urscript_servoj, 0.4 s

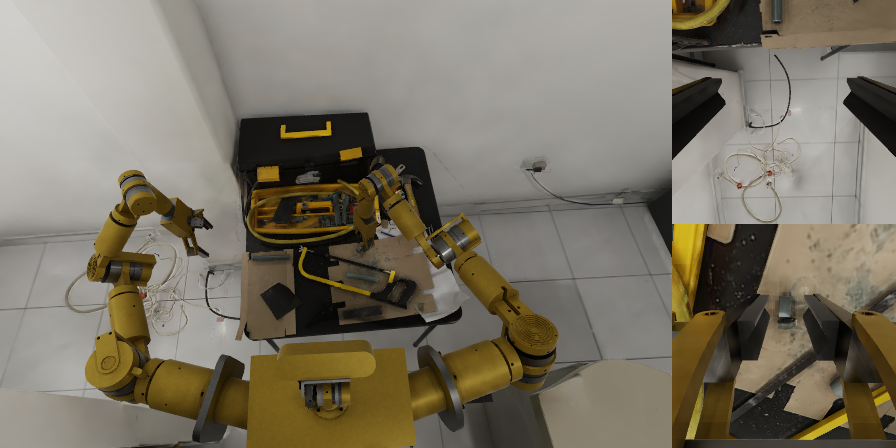R joints -27 91 67 -46 19 107 96, 489 -136 44, -1 -2 -100, -89 -45 2, 28. L joints 9 52 -45 -84 -84 119 33, 460 387 194, -1 -21 -98, -100 2 0, 90. Camera -102 -21 1358, 46 -1 -89, -6 -100 -1
servoj([-0.4745, 1.5911, 1.1626, -0.8004, 0.3392, 1.8725, 1.6744]) # right
rq_move(175) # right
servoj([0.1488, 0.9000, -0.7783, -1.4703, -1.4742, 2.0780, 0.5711]) # left
rq_move(4) # left

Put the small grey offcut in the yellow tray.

servoj([-0.4740, 1.5950, 1.1626, -0.7872, 0.3380, 1.8594, 1.6689]) # right
rq_move(171) # right
servoj([0.1520, 0.9048, -0.7756, -1.4710, -1.4728, 2.0752, 0.5708]) # left
rq_move(0) # left
